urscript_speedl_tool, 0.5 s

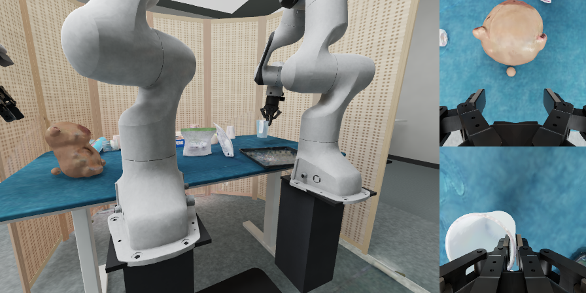R 292 118 1180, -10 99 6, 81 11 -58, 7. L -600 48 583, 36 90 22, 52 0 -85, 70. Camera 251, 0 22 98, 100 -1 0

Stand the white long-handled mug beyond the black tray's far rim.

speedl(in_tool([-0.117, 0.006, 0.005, 0.00, 0.05, 0.42]), a=5) # right
rq_move(255) # right
speedl(in_tool([0.000, 0.000, 0.000, 0.00, 0.00, 0.00]), a=5) # left
rq_move(45) # left
